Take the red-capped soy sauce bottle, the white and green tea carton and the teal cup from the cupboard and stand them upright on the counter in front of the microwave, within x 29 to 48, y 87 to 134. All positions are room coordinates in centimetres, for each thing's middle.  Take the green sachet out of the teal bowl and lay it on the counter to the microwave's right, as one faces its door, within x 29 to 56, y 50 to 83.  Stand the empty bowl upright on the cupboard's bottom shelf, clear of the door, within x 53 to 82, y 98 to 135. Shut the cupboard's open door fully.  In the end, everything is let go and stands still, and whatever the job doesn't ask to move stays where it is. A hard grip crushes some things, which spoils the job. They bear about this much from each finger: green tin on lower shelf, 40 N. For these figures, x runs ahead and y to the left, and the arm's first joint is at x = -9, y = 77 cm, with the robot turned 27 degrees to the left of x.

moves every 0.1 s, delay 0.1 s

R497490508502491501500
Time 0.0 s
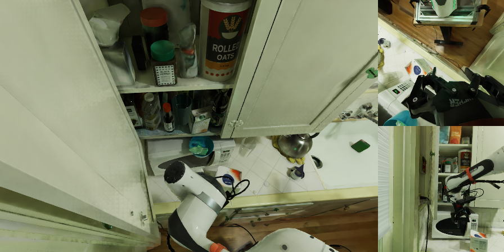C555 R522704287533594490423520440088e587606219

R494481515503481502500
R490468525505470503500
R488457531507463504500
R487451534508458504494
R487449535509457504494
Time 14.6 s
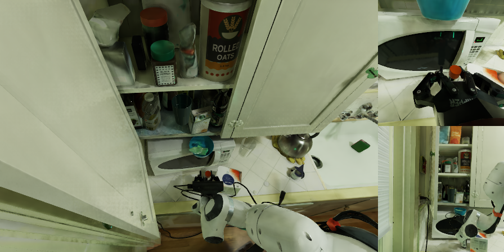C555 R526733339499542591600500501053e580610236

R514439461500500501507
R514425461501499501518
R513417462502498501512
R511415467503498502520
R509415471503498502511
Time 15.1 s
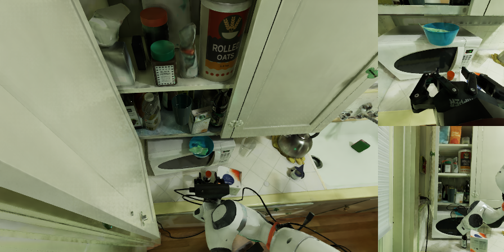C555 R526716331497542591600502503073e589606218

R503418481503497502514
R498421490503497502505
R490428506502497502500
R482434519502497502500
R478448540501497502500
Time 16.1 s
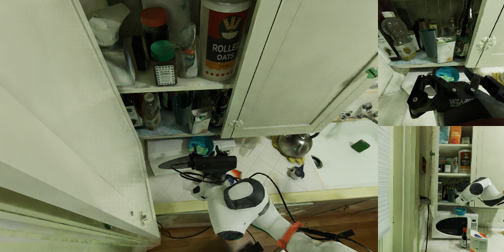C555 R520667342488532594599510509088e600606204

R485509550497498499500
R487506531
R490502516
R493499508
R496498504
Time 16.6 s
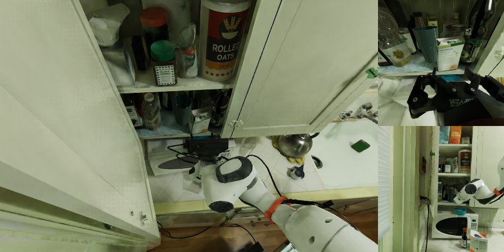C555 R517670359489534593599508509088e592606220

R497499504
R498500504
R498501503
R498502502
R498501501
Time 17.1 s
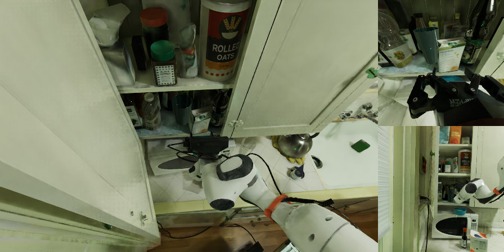C555 R516669360488535593599509510088e592606221

hold
hold
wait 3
R500501504
R500502509
R499503512
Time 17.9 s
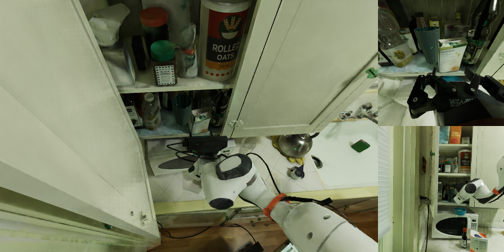C555 R516670361488535593599508510088e591606221

R499505514499499501500
R498505514
R499504514
R499503513
R499503512
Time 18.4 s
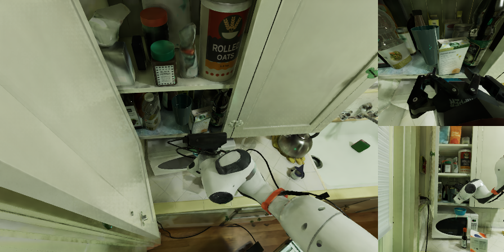C555 R516671365487535593599508511088e590606225

R498503512
R499503511
R499502511
R499502511
R499502512
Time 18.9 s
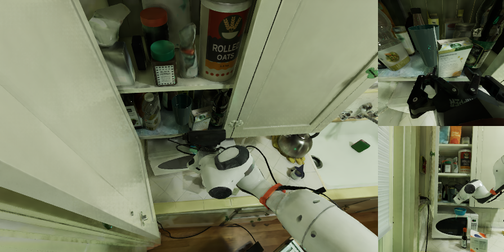C555 R515672368487536593599508511088e588607228

R499503512
R499503512
R499503511
R498502508
R498501506
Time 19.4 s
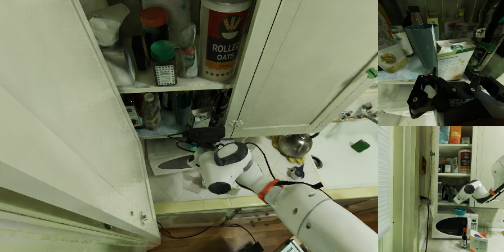C555 R515672372487536593599507511088e587608231

R499501503
R499500502
hold
hold
hold
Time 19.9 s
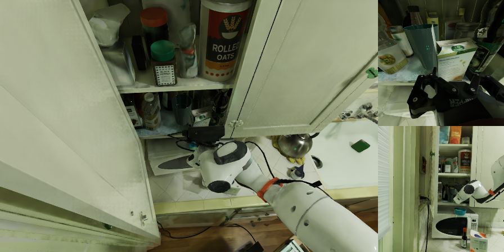C555 R515673373487536593599508511088e587608232

hold
hold
R498500499
hold
hold
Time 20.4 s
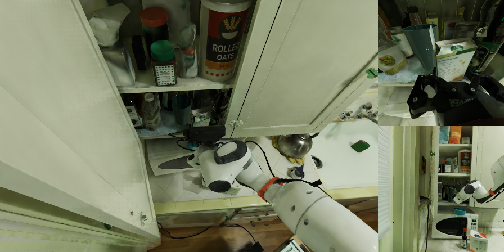C555 R515673373487535593599509511088e587608232

hold
hold
hold
R501500500501501500460
R501500500501501500460
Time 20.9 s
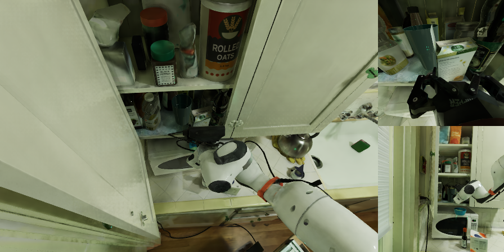C555 R515673373486535592599509511086e587608232

R501500500500501500460
R501500500500501499460
R501500500500501499460
R501500500500501499460
hold
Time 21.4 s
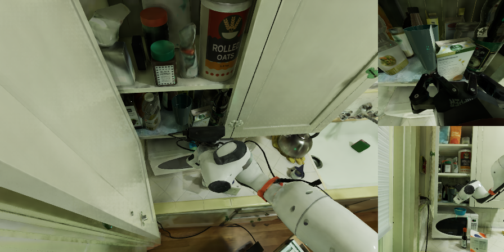C555 R515673373486535593599509511074e587608232

hold
hold
hold
hold
hold
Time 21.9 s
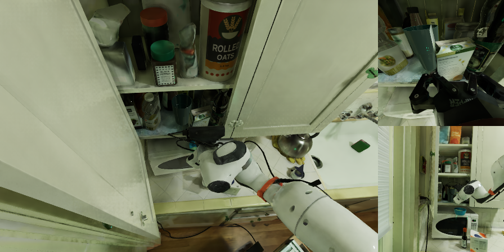C555 R515673373487535593599509511074e587608232

R501492495
R501483490
R501483490
R502485491
R502490492
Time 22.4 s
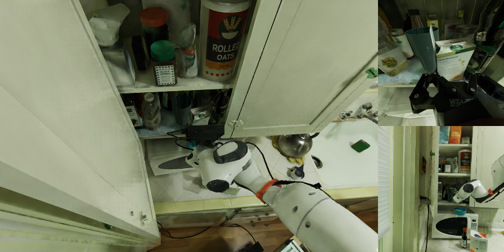C555 R515670373488536593599509510074e587608231

R503495493
R503497493
R503498493
R503498494
R502498495
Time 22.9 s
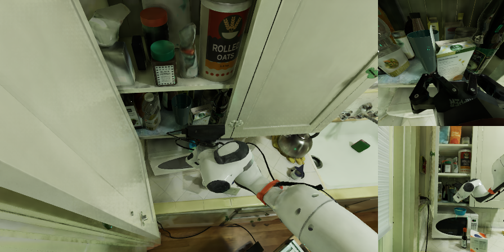C555 R515669372488535593599508510074e588607230

R501499497
hold
hold
hold
hold
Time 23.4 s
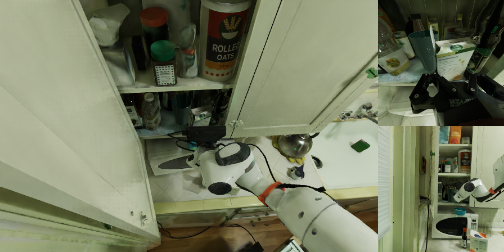C555 R515668371488535593599508510074e588607229

hold
R501500485
R501499469
R503497448
R506494433
R509492424
R512492420502502499490
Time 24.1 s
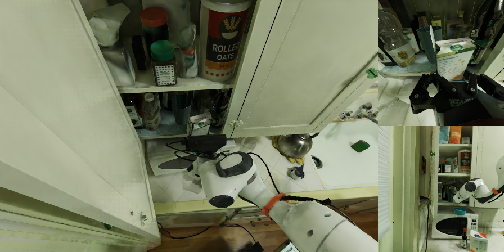C555 R513669358485537592599510512074e592606219

R513495419503502499490
R514498420503502499490
R511511426503503499490
R508522432503503499490
R501539450502503499490
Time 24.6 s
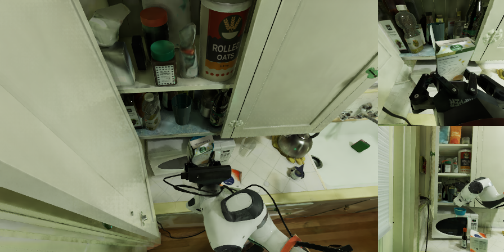C555 R514670329484537592599509513074e601607199

R495551466502503500490
R490559485502502501490
R483563498
R477566507
R471568511
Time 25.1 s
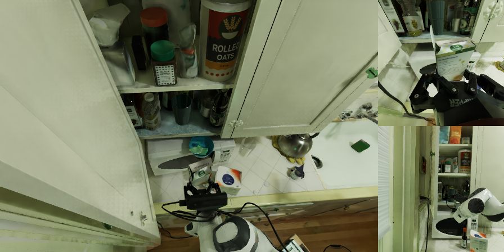C555 R514691317487536592599507511074e599608197

R467570512
R463569513
R462569516501499503490
R463570518501498503490
R467572522501498503490
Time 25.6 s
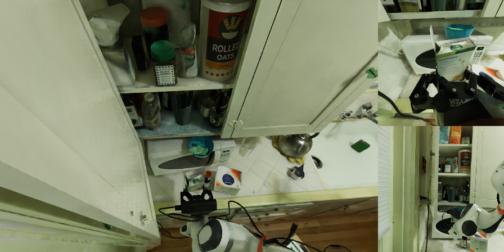C555 R509717318489536592599506509074e584607218

R471573524501498504490
R477574527502498504490
R481574530502498504490
R485572531502499504490
R486570530502499504490
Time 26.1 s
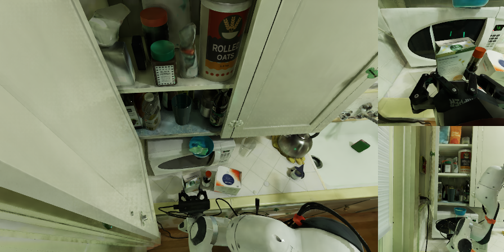C555 R507743324489537592599505510074e570616243

R484557523502498504490
R483546517502498504490
R482529511502498504490
R482516509503497504490
R483506507504497504490
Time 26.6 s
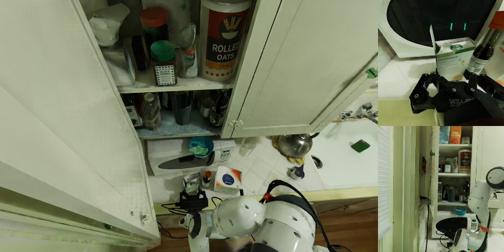C555 R507762329491539592600505508074e561627258

R484501507504497504490
R485501505503497504514
R485501505503497504514
R486501505503497504514
R486501505503497504507
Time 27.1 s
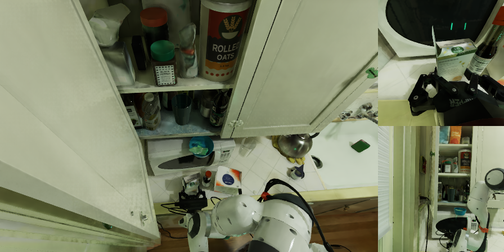C555 R506763330490538592599506508085e560629259

R488501504503497503500
R492502502502498502500
R496502501
hold
hold
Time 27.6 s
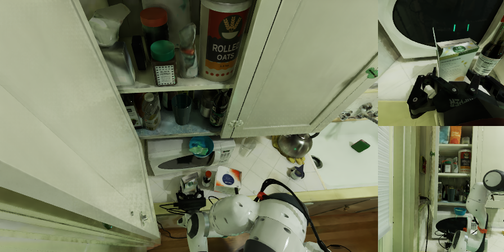C555 R503763331486535593599509511088e558630260

hold
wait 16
R505494484
R510489468
R512471457
R513454452501500499500
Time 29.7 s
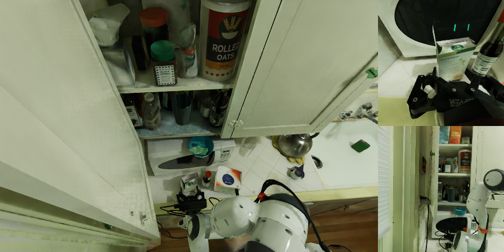C555 R504763329486535592599509512088e559630259

R512434458503500499500
R512422465504499498500
R512417469503498498500
R512415472503498497500
R512414474503498497500
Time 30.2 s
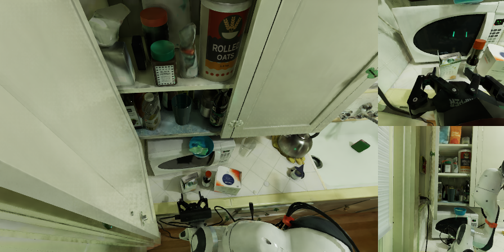C555 R506741315484533593599508514088e569615239

R511415475503498497500
R509415482503497497500
R508415488503497497500
R506417500503497498500
R505420511503498498500
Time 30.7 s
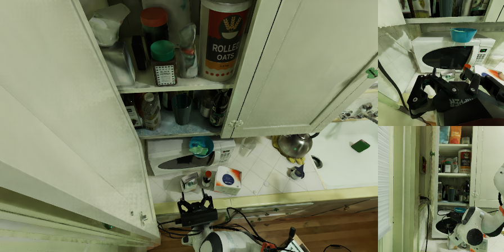C555 R507714311481529594598505518088e588606213

R504425522502498497500
R501429531501498497500
R496435541501498497500
R491440549500497498500
R486453560500497498500
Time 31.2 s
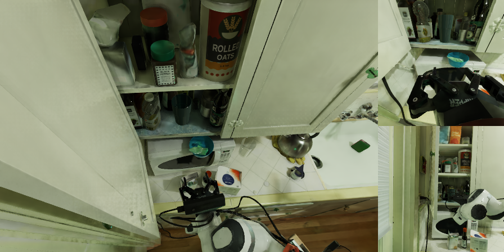C555 R509684318478524595598502522088e601607198

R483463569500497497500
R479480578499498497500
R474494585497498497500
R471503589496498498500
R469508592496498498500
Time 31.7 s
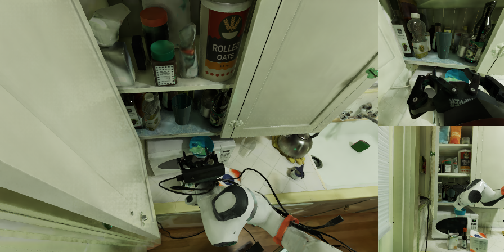C555 R508667342478521595597501522088e596606208

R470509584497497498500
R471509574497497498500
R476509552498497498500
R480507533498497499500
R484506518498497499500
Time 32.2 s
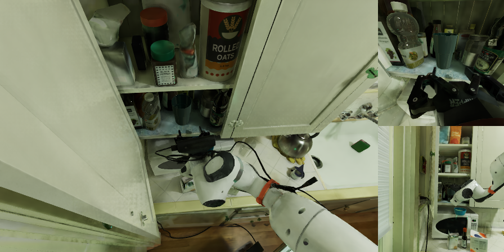C555 R503667364478523595598501522088e587607228

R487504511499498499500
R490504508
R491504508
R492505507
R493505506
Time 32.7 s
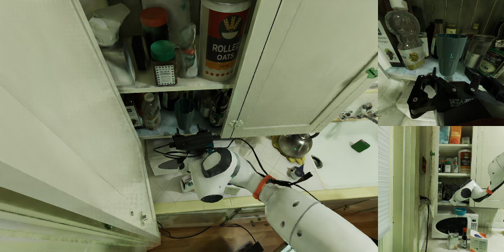C555 R501668368477523594597500523088e585608231

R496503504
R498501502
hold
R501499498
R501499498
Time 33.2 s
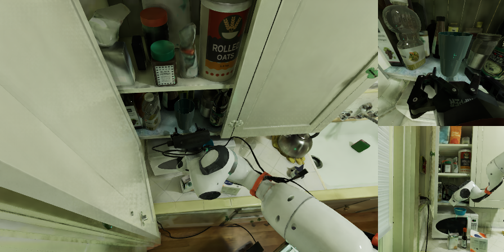C555 R499669370476524594597500524088e584609234

R502499498
R502499498
R502499498
R502499498
R502499498
R502499498
R501500510
R499502523
R497502529
R493504533
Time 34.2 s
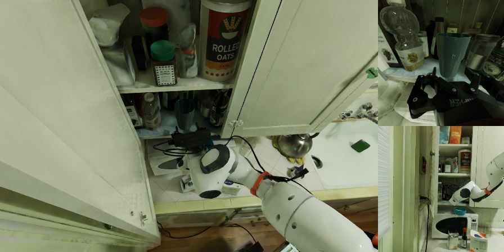C555 R500668371477524594597500524088e583609235

R491506532
R490506530
R491505524
R492504519
R493504514
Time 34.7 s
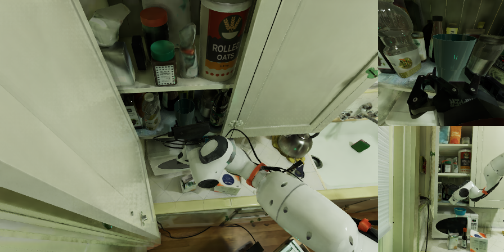C555 R499669379477524594597501523088e581611240

R494504510
R495504508
R496504507
R496503507500499499460
R496503506500499499460
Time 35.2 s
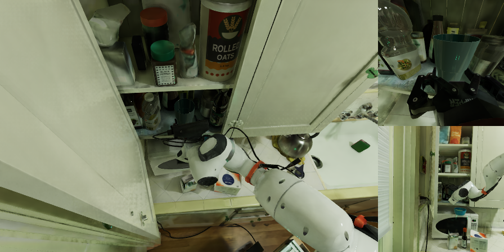C555 R498669381477524594597500524087e580612242

R496503504500499500460
R497502502500499500460
R498502500499500500460
R499502499499500500460
R499502498
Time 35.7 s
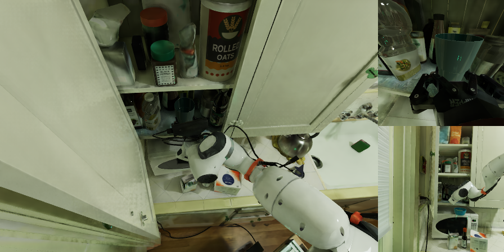C555 R498669383476524594597499525075e580613244

R500502498
R500502498
R500502498
R500502498
R500502498
R501493494
R501484489
R501484490
R503484492
